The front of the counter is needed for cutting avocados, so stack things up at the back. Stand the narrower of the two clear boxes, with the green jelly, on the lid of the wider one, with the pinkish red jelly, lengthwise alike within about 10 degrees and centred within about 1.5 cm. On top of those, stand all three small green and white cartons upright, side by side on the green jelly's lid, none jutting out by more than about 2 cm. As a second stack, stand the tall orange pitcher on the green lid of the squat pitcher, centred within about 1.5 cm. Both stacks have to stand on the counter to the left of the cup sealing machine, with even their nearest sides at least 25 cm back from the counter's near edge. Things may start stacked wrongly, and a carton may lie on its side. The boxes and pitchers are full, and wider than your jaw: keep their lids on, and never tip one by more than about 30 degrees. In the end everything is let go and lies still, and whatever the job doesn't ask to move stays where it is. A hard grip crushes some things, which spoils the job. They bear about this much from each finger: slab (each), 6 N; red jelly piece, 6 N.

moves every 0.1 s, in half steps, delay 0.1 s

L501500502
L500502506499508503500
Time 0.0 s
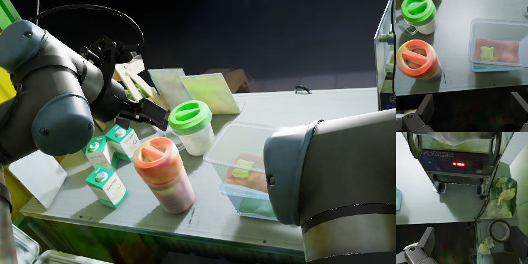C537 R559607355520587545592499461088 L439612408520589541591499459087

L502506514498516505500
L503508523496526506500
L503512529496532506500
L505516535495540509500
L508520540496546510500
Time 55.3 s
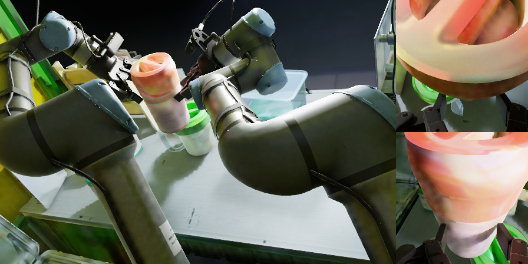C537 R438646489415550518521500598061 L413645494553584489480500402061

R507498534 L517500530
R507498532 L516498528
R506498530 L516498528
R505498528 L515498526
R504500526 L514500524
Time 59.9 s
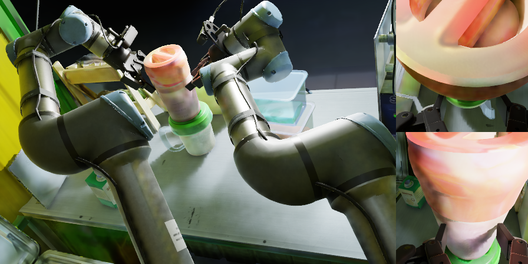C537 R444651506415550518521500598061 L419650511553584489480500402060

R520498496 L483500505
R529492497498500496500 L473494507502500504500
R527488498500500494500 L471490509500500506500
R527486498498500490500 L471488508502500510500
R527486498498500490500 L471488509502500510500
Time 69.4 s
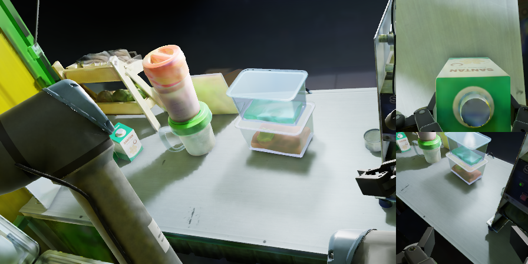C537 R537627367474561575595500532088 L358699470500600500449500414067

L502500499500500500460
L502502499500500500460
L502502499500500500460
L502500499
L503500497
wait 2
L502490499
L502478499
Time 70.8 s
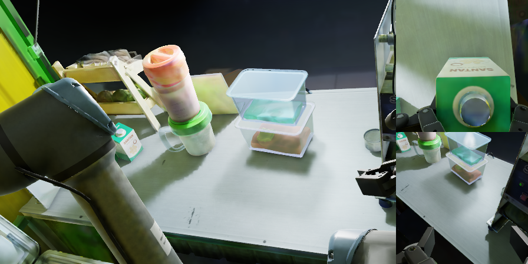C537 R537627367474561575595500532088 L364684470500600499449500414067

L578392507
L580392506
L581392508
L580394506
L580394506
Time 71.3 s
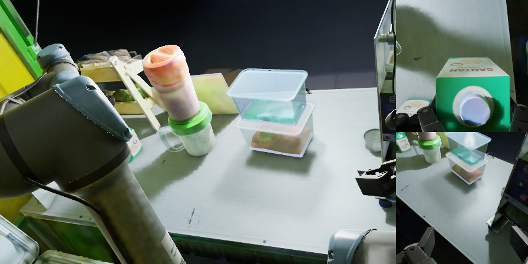C537 R537627367474561575595500532088 L383659472500600499449500414067

L580394506
L582394505
L582394505
L582392505
L580392506
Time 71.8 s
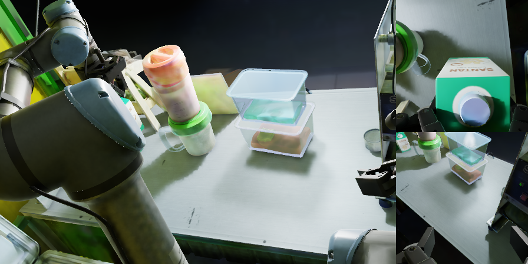C537 R537627367474561575595500532088 L402635473500600500449500414067

L582394505
L582398505
L582398505
L580398506
L580398506
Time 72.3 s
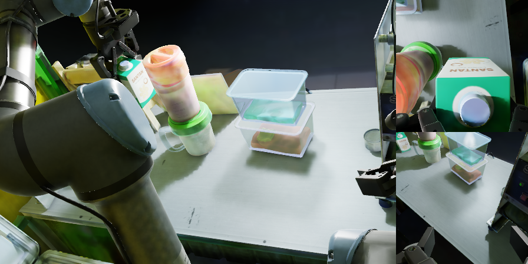C537 R537627367474561575595500532088 L420611474500600500449500414067

L580398506
L582398505
L553436502
L522474502
hold
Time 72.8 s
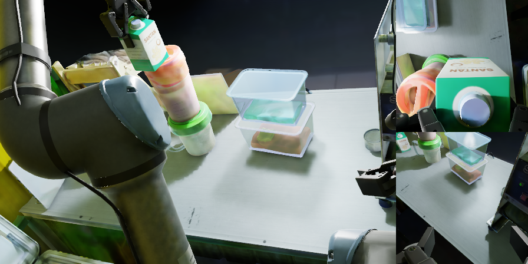C537 R537627367474561575595500532088 L433597475500600500449500414067

hold
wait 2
L531514511
L615556539
L733614563
L689596546
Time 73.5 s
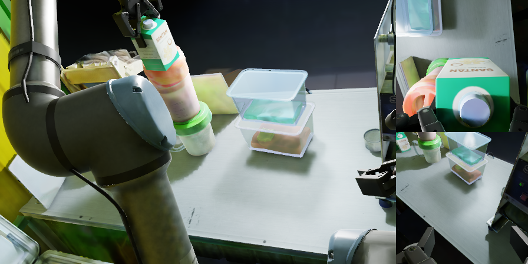C537 R537627367474561574595500532088 L451605481500600500449500414067

L734616528
L773636503
L745620497
L697600476
L635572475
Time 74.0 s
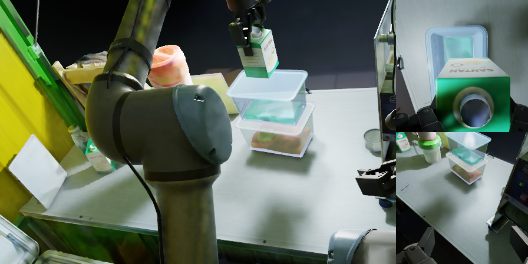C537 R537627367474561574595500532088 L499629484500600500450500414067

L616560476
L527518493
hold
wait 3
L500512500
L500524500
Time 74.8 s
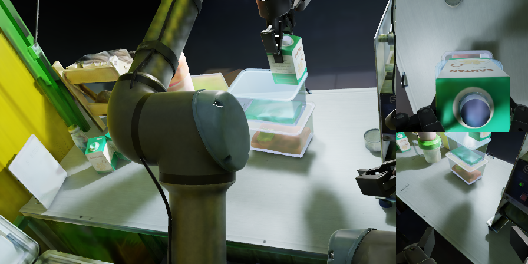C537 R537627367474561574595500532088 L514638481500600500449500414067

L500526500
L499516498
L500510500
L499510498
L500504500500500500521
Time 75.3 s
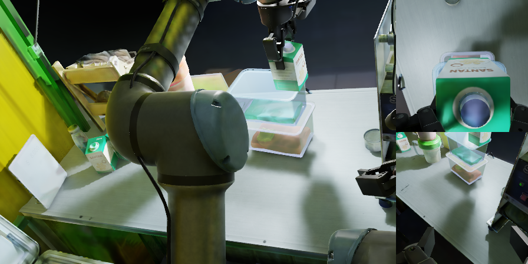C537 R537627367474561574595500532088 L514642481500600500449500414067

L499502498500500500521
L500498500500500500521
L500500500500500500515
hold
hold
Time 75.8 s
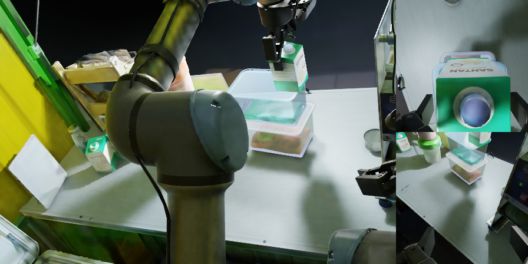C537 R537627367474561574595500532088 L514642481500600500449500414088

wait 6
L502480499
L501460497
L498426496
L496410491
L498434494
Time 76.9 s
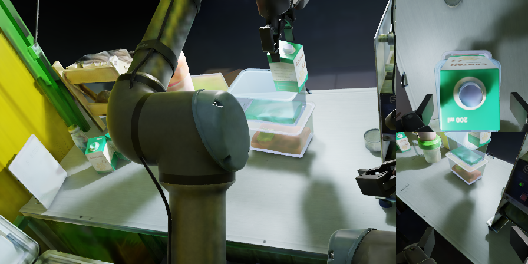C537 R537627367474561574595500532088 L514631480500600500449500414088

L498474496
L500504500
hold
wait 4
L488500503
L453494506500494500500
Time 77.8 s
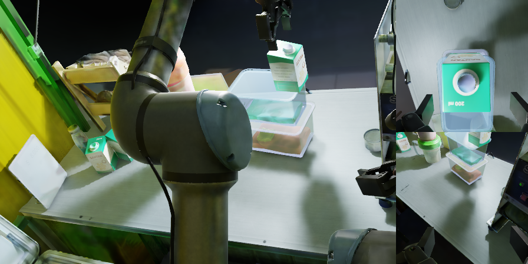C537 R537627367474561574595500532088 L512628480500600500450499414088

L401484510500490500500
L350472507502484499500
L313472497502480499500
L290476478500476500500
L282482459500476500500
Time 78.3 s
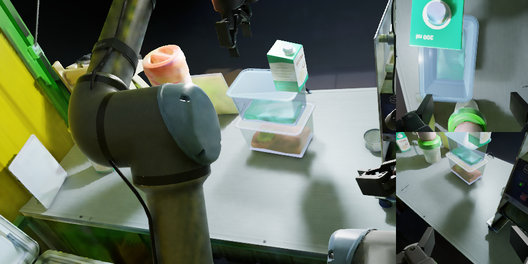C537 R537627367474561575595500532088 L474624479500600499463499407088

L286490441500476500500
L303500425502476499500
L328508417502478499500
L362514420502482499500
L397514434500486500500
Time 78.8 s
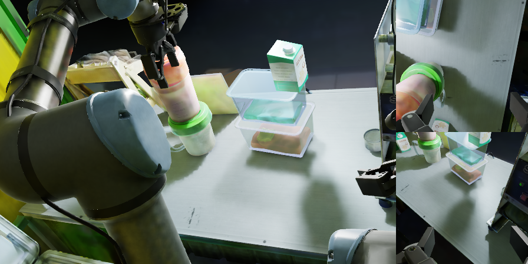C537 R537627367474561575595500532088 L436625464500600500478500402088

L439508456500490500500
L474502478
L493498494
hold
hold
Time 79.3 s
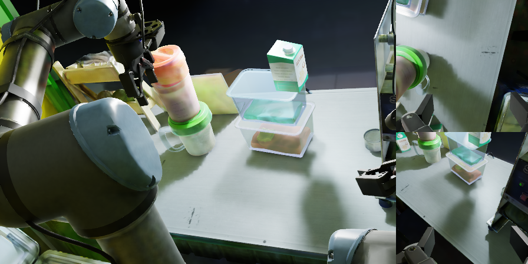C537 R537627367474561575595500532088 L429626459500600500482500402088

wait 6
L490504513
L463518547
L420542595500498500500
L374570636500494500500
L334596659500492500500
L301622663500492500500
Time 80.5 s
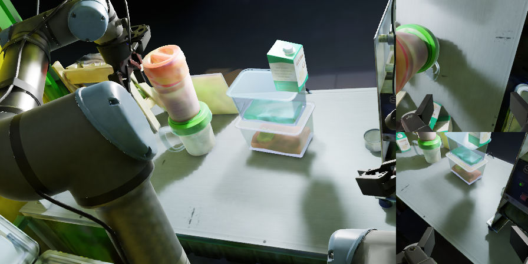C537 R537627367474561575595500532088 L408636480500600500485500401088

L279644653498492501500
L270658631498492501500
L279660603497492499500
L303650572499494498500
L344626546499494498500
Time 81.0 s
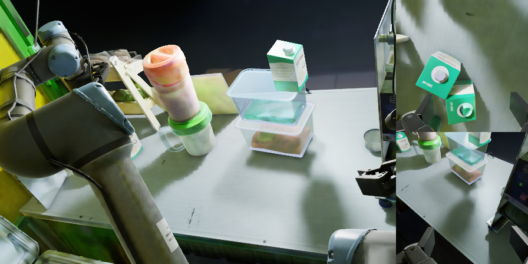C537 R537627367474561575595500532088 L355672509500600500492500400088

L401584523
L457540511
L492514501
L501506502
L502506499
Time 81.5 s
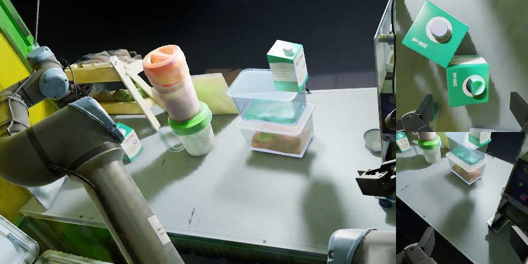C537 R537627367474561575595500532088 L346679511500600500493500400088

hold
L502506499
L502504499
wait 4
L498512501
L496524502500498500500
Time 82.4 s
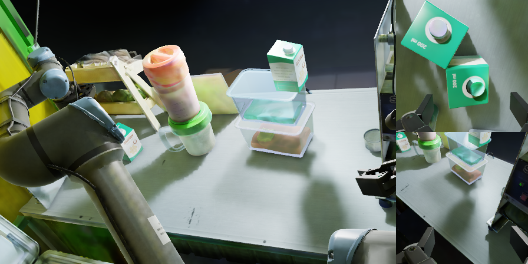C537 R537627367474561575595500532088 L346681511500600499493499400088

L495526504
L494526502
L493528503
L494524500500498500500
L496526502
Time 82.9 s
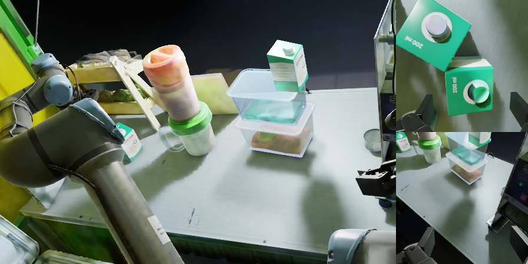C537 R537627367474561575595500532088 L345687512500600499494499400088

L498528501
L498534501
L498532501
L497532499
L498534501
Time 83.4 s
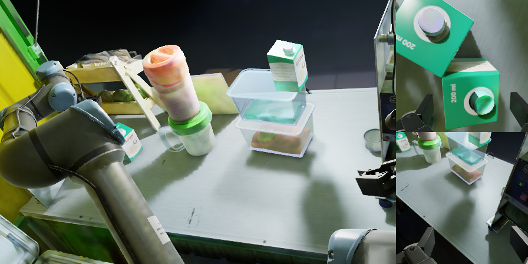C537 R537627367474561575595500532088 L345693512500600499494499400088

L497534499
L498528501
L497524499
L498514501501500502460
L498508501501500502460
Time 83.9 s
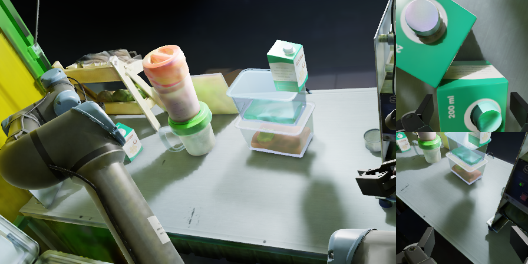C537 R537627367474561575595500532088 L345700512500600499494499400080

L498500501500500500460
L500498500500500500460
L500498500500500500460
L498498501500500500460
L498498501500500500460
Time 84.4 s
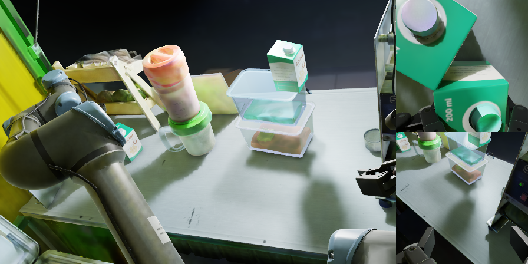C537 R537627367474561575595500532088 L345700512500600499494499400064

hold
hold
hold
hold
L499486498
L500474500
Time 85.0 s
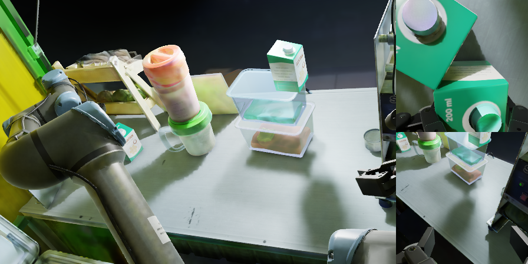C537 R537627367474561575595500532088 L345700512500600499494499400064

L498448501
L499430503
L498402501
L498386501
L499372503
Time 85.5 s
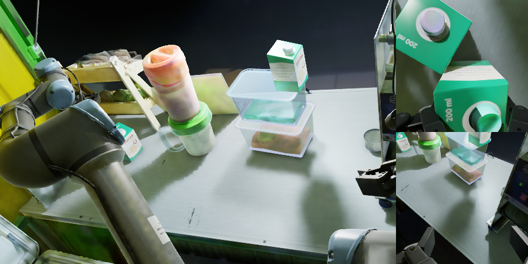C537 R537627367474561575595500532088 L345681512500600499494499400064

L501372502
L501370502
L500370500
L501418502
L500470500
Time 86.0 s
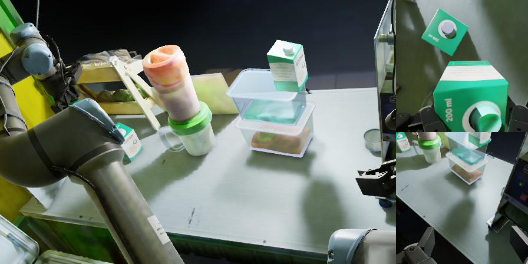C537 R537627367474561575595500532088 L345656512500600500494500400064

hold
hold
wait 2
L513492499
L546474492500502500490
L597448478500506500490
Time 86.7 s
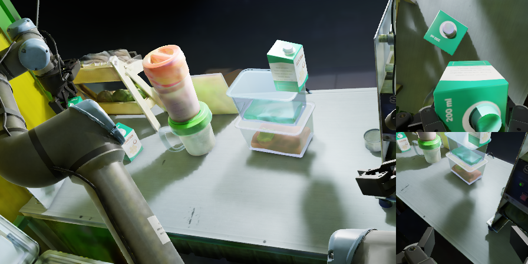C537 R537627367474561575595500532088 L350655511500600499493499400064

L645424458502512499490
L678412438502516499490
L700408414502518499490
L708412391501518502490
L706424368501518502490
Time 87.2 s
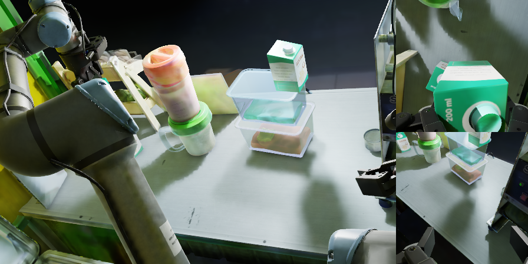C537 R537627367474561575595500532088 L387638496500600499482500402064

L688438358500516500490
L666454357500516500490
L635470369502514499490
L601482392502510499490
L560490430500506500490
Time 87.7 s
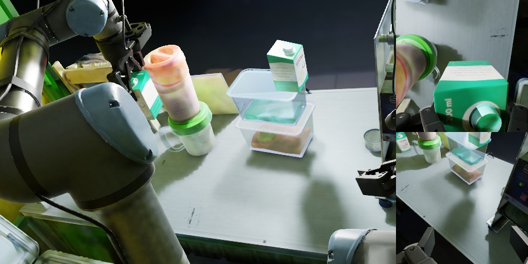C537 R537627367474561575595500532088 L422628466500600500471500404064

L528494469
L508498493
hold
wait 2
L511498511
L544496538502506499490
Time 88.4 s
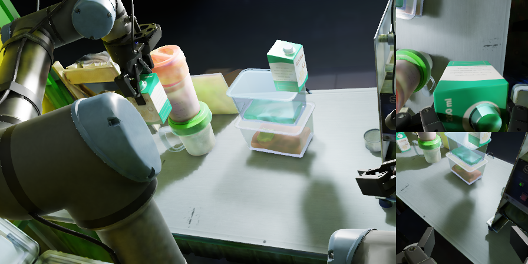C537 R537627367474561575595500532088 L426628462500600499470499405064

L593496579502512499490
L645504607500516500490
L687514618500518500490
L715528609500520500490
L726540587500520500490
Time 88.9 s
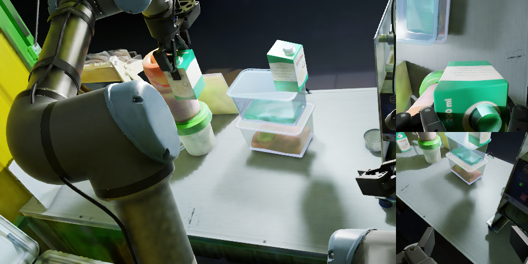C537 R537627367474561575595500532088 L459629484500600501458500409064

L717546560498518501490
L679546535498514501490
L617532517500510500490
L552518507
L514506503
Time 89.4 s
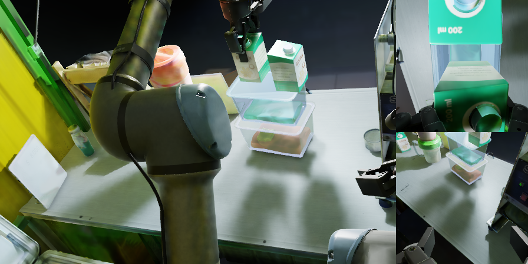C537 R537627367474561575595500532088 L494636492500600500449500414064

L501504502
hold
hold
hold
hold
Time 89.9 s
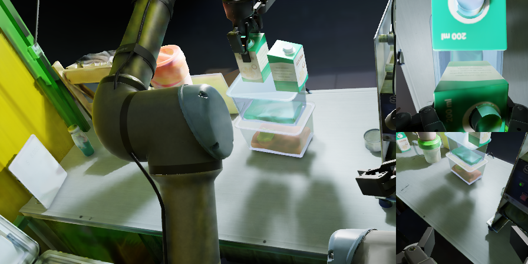C537 R537627367474561575595500532088 L494637492500600500449500414064

L507506497
L512514493500502500490
L518520491
L517518489500504500490
L512514493
L509512494
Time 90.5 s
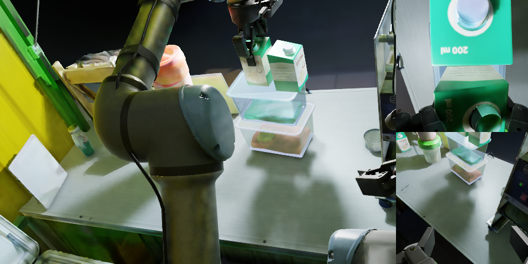C537 R537627367474561575595500532088 L497641491500600500448500415064

L503508497
L505510496
L503504497500500500524
L502502499500500500524
L500500500500500500524
